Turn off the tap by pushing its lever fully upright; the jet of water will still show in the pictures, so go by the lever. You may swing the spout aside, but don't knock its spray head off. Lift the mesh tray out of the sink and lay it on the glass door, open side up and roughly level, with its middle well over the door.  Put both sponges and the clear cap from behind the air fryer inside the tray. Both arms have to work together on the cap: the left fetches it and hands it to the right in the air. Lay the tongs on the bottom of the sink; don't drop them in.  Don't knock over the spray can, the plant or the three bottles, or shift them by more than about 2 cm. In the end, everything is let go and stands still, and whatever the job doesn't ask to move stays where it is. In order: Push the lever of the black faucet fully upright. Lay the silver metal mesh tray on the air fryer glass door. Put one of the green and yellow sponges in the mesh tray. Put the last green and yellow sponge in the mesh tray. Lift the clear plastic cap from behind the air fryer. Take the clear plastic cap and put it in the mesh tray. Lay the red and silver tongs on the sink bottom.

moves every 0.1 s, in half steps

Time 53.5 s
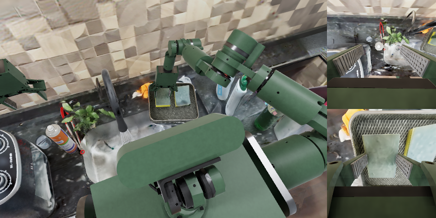C560 R501743406489599503599511508064e541619346 L395661347493598519593500537086e367585265 E500554

R500522500
R500520500
R501518498
R501510498498500499516e508502512
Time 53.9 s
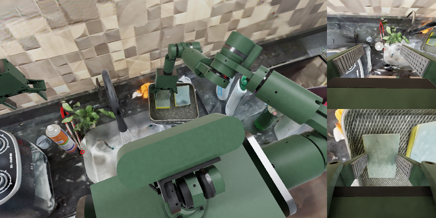C560 R501747406489599503599511508066e542621347 L395661347493598519593500537086e367585265 E500554

R500502500498500499516e508498512
R499500502500500500512
hold
hold
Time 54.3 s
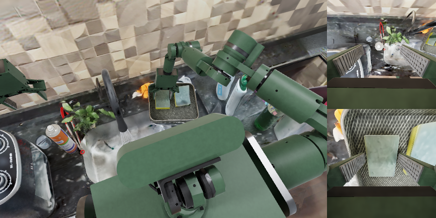C560 R501747406489599502599511508079e542621348 L395661347493598519593500537086e367585265 E500554

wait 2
R500490500
R500478500
R500472500
R500472500
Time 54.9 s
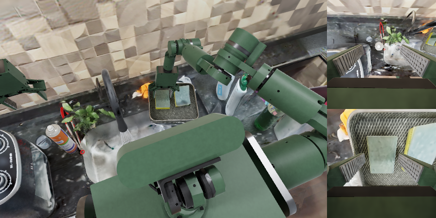C560 R501743406489599502599511507079e542618347 L395661347493598519593500537086e367585265 E500554

R499484502
R499484502
R500476500e507476503
R499472502e509474504
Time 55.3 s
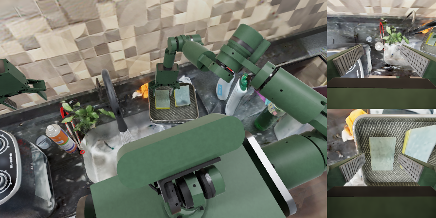C560 R501738406489599502599510508079e543615347 L395661347493598519593500537086e367585265 E500554

R497470501
R499484502
hold
hold
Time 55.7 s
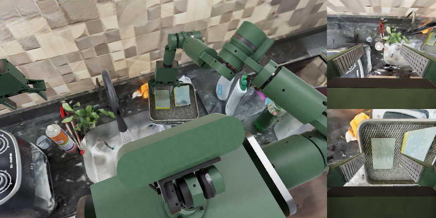C560 R501735406489599502599511508079e543613347 L395661347493598519593500537086e367586265 E500554

hold
L492506503498502499500e499504502
L474522511496504499500e496512509
L451540520493506497500e492522516
L431556522489508496500e489530522
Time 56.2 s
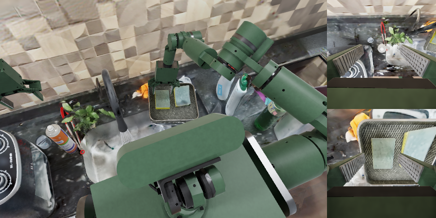C560 R501735406489599502599511508079e543613347 L387667350495599516595500533086e366589267 E500554

L412572521487510495500e488536525
L402578515489510496500e487540523
L401578506490508498500e488540521
L406572498489508500500e490536520
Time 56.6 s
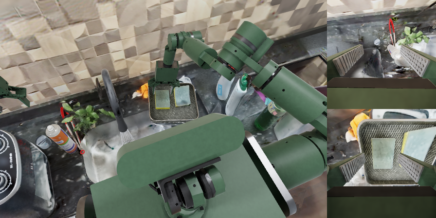C560 R501735406489599502599511508079e543613347 L368682353498600508597500526086e363596272 E500554

L423558493492506499500e492530514
L455534495e495518507
L484512496e497506501
hold
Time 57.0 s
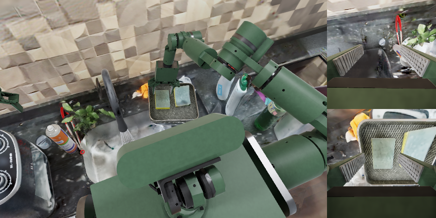C560 R501735406489599502599511508079e543613347 L357690352499600505597500523086e362600274 E500554

hold
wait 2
L502528501496502500500e507508516
L507594503488504497500e524530548
L513664499480504496500e540560578
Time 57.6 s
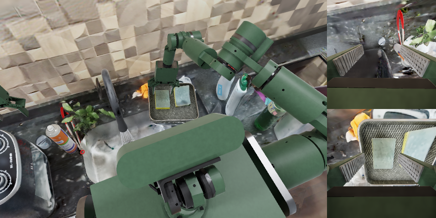C560 R501735406489599502599511508079e543613347 L358704352500600499598500522086e366605280 E500554

L511702489477506499500e555586590
L507706483480508503500e561598584
L503668482487508506500e555588563
L502606484492508503500e535558535
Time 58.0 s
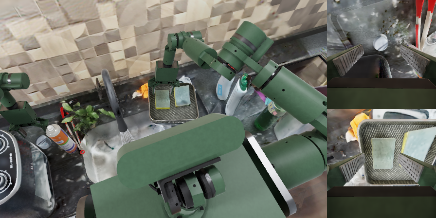C560 R501735406489599502599511508079e543613347 L359742350498599487599504516086e377622296 E500554

L501538492e515524512
L501508498
hold
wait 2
L497512501502498501491
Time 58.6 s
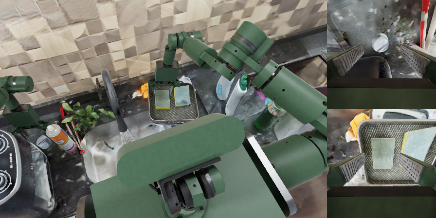C560 R501735406489599502599511508079e544613347 L359745350497599487599505515085e378625297 E500554

L493522502503496503491
L494514498501498503494
L496514499499498502496
L495522502
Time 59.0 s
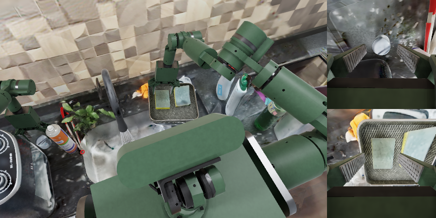C560 R501735406489599502599511508079e544613347 L358749350496599488598507517074e378626298 E500554

L498516499502498501500
L499514497e496502499
L496516499
L499516497
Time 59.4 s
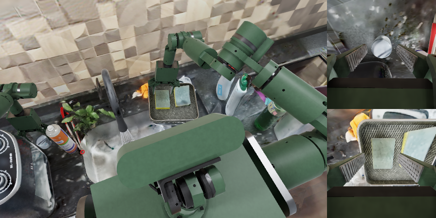C560 R501735406489599502599511508079e544613347 L358752350495599488598507518073e378629298 E500554

L501514498
L501514498
L499514497
L499512497
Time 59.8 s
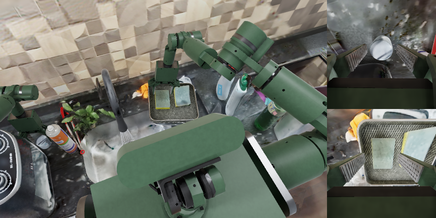C560 R501735406489599502599511508079e544613347 L358755350495599488598507518073e378630298 E500554

L501506498500500500469
L500502500500500500469
L500500500500500500479
L500500500500500500490
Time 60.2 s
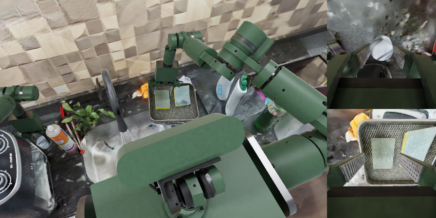C560 R501735406489599502599511508079e544613347 L358756350495599488598507518053e378630298 E500554

L500500500500500500490
L500500500500500500490
L500490500
L501478503
L500474504
L500476504
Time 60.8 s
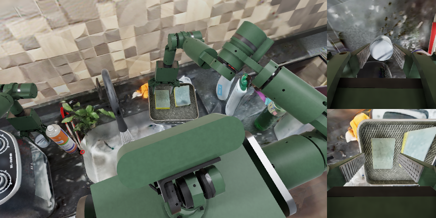C560 R501735406489599502599511508079e544613347 L358752350495599488598507518053e378628298 E500554

L501486503
hold
hold
hold
L510472523505500498490e503488499
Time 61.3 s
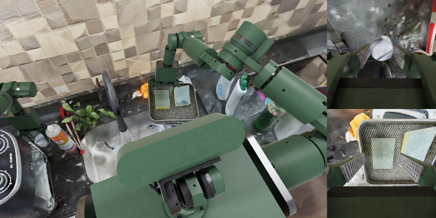C560 R501735406489599502599511508079e544613347 L358751350495599488598507518053e378627298 E500554

L542398579516498491490e506454496
L585304634530496484490e511414487
L620224653541500477490e517384474
L573326587527502487490e510426480
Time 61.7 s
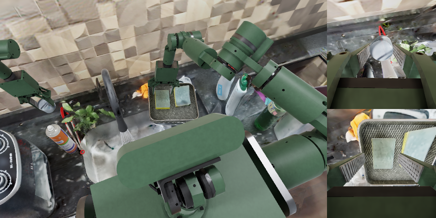C560 R501735406489599502599511508079e543613347 L377708376508599510598490519053e381608294 E500554

L581304566527504485490e513424473
L642196566537512476490e523392453
L584302537526508489490e515430467
L576334508521510489490e515444467
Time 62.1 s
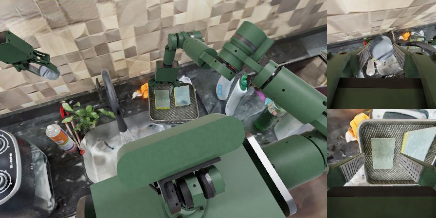C560 R501735406489599502599511508079e544613347 L398662385521593529596475509053e384593287 E500554

L604290492523514485490e521432459
L573350488518510492490e516452470
L528446494508504497490e503482486
L503490499
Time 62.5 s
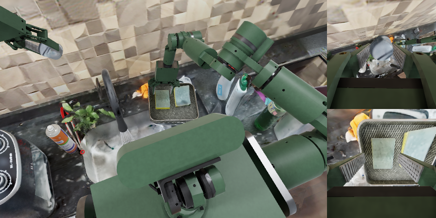C560 R501735406489599502599511508079e544613347 L410637384528589537595469501053e386584282 E500554

hold
hold
hold
L521508502501504496490e495506502
L576524508504514484490e483520506
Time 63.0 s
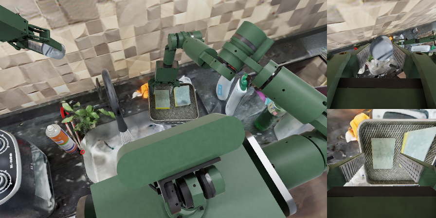C560 R501735406489599502599511508079e544613347 L415639384533587537594466497053e384586282 E500554

L639534507506524468490e468538511
L687524494508528454490e454554512
L717494472511530444490e445566508
L711456445513528439490e443572503
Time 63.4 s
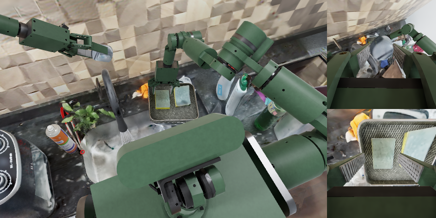C560 R501735406489599502599511508079e543613347 L457639381569565533572436475053e375597284 E500554

L681422427511524440490e445572498
L638408423510518446490e457564496
L595412432509512456490e464552492
L548444454503508475490e480532496
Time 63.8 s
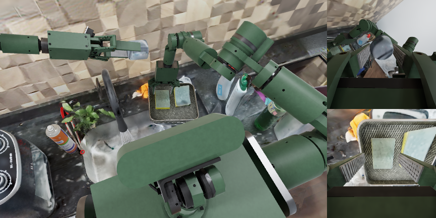C560 R501735406489599502599511508079e544613347 L484622368590534527543418462053e366609283 E500554

L515480482501502492490e492512499
hold
hold
hold
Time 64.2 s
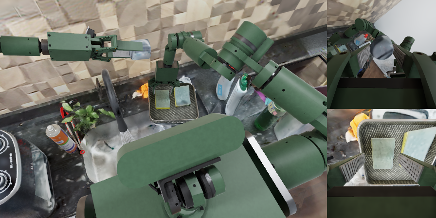C560 R501735406489599502599511508079e544612347 L486619365591531526539417462053e365610283 E500554

hold
R506500490495504502500e505494504
R523496464479514509500e521482519
R533482431459528518500e541470538
R522454401441538530500e563458553
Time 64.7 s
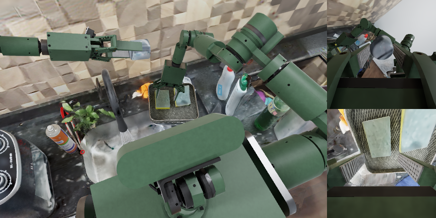C560 R505732393477596481597521489079e551607352 L485619365591531526539416462053e365610282 E500554

R491408387432542546500e582446558
R457348386427544559500e601438555
R431286404428540573500e614438549
R429230435433536583500e622440540
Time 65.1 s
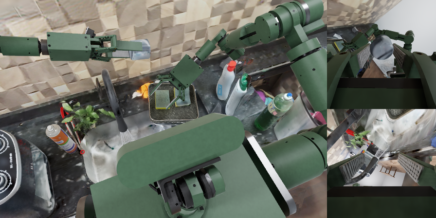C560 R495693370428550452569544443079e572594363 L485619365591531526539416462053e365610282 E500554

R450198469442532587500e625446526
R483194495454528585500e621454515
R514234508465522572500e602466504
R530298512476516555500e575478500
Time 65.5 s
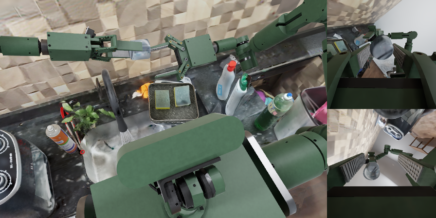C560 R491637368409490460530549418079e595585366 L485619365591531526539416462053e365610282 E500554

R525382508487508533500e544488498
R511456504495502513500e517498500
R502496501
hold
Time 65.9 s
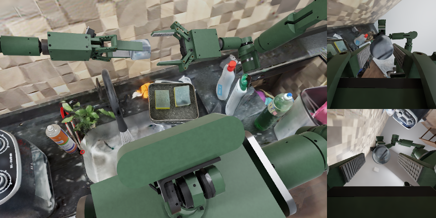C560 R495622369410474464520548415079e600584366 L486619366591531526539416462053e365610283 E500554

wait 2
R481494495e491496496
R448486484e472490489
R446486479e470490488
R475492488e488494493
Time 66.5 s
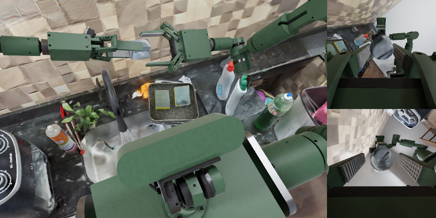C560 R486620366410474465520548415079e596583365 L486619366591531526539416462053e365610283 E500554

R495498496
hold
hold
hold
R500500500500500500465
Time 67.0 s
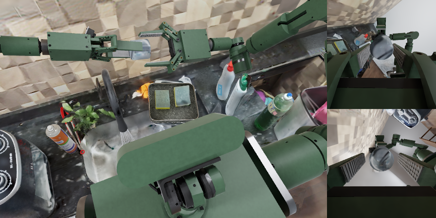C560 R486619366410474464520548415079e595583365 L485619366591531526539416462053e365610283 E500554

R500500500500500500465
R500500500500500500474
R500500500500500500492
R500500500500500500492
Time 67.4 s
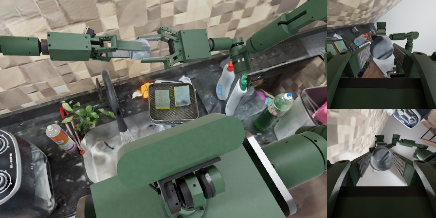C560 R486619366410474464520548415053e595583365 L485619366591531526539416462053e365611283 E500554

R500500500500500500492
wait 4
L500500500500500500528
L500500500500500500528
L500500500500500500523
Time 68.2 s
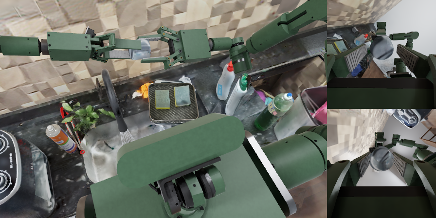C560 R486619366410474464520548415053e595583365 L485619366591531526539416462074e365611283 E500554

L500500500500500500506
hold
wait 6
L496506494499500502500e497502497
L482520480495500507500e488498487
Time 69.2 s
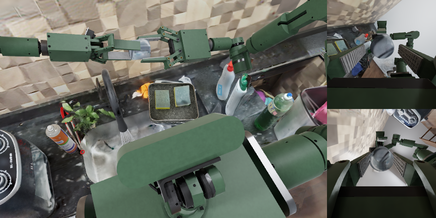C560 R486619366410474464520548415053e596583365 L485621364591533526541417463079e364610281 E500554

L465540465490498515500e476494473
L446556451487494523500e469490460
L428568442485490526500e461490446
L410580435483486532500e456492436
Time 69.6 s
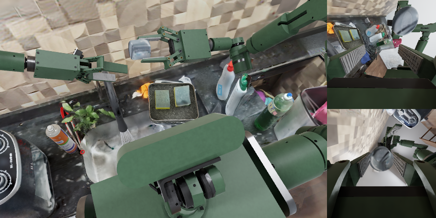C560 R486619366410474465520548415053e596583365 L471635352582552526557422475079e357609272 E500554

L399584435482480534500e456494431
L388584435484474535500e457498423
L386578440487472534500e462502423
L384570446490470531500e465506424
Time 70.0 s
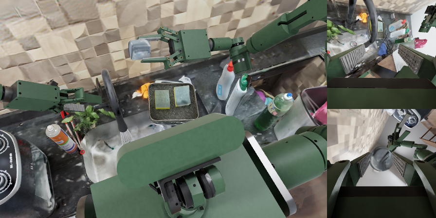C560 R486619366410474464520548415053e596583365 L447653338559574532579438498079e348609256 E500554

L390560452494468526500e470510428
L404548460498470523500e477512437
L421536467499474519500e483512450
L442524477499480513500e489510463
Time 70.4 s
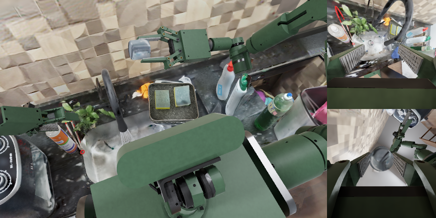C560 R486619366410474464520548415053e595583365 L427663330538583541586452518079e344611244 E500554

L468512488500490506500e494506478
L489504496e497502490
hold
hold
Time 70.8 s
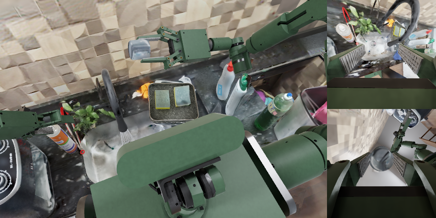C560 R486619366410474464520548415053e595583365 L424664329535584542586454520079e343611241 E500554

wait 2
R492522493501498492490e493498497
R475582471506492474490e469498490
R464656445513486451490e439498480
R474722434519482430490e416498469
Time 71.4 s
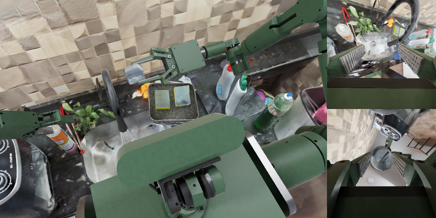C560 R481638359409495459535546418053e588582362 L424664329535584542586454520079e343611241 E500554

R504768439528480418490e398504458
R548786465537480411490e390510446
R593780504547482407490e387514432
R620734551557484415490e396518425
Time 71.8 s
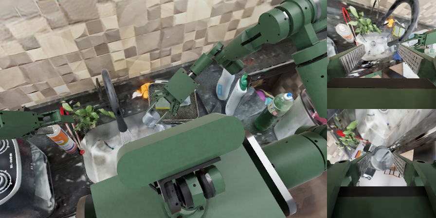C560 R495706355442571460575527440053e563585349 L424664329535584542586454520079e343611241 E500554

R633686593563484422490e403524419
R617616617561486438490e422526424
R590564621555488453490e438524433
R560526599543490467490e456522448
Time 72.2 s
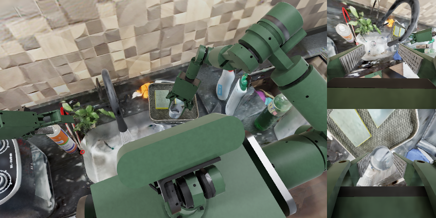C560 R517729378481598492588514455053e548590335 L424664329535584542586454520079e343611241 E500554

R530508559526494482490e476512469
R509500521509498493490e491504490
hold
hold
